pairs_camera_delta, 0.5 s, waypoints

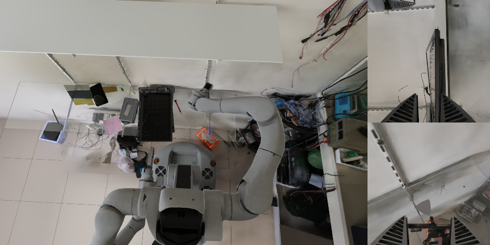R 145 -147 1281, 26 -12 96, 86 48 -17, 59. L -189 165 1243, 11 -94 32, -4 32 95, 30. Camera 1269, 0 -32 -95

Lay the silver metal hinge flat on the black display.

R: position x=-149 y=+10 z=-15 rotation rx=+0.9 ry=-11.8 rz=-31.6 grip=-41 | L: position x=+0 y=+0 z=+0 rotation rx=+0.0 ry=+0.0 rz=-0.1 grip=+2
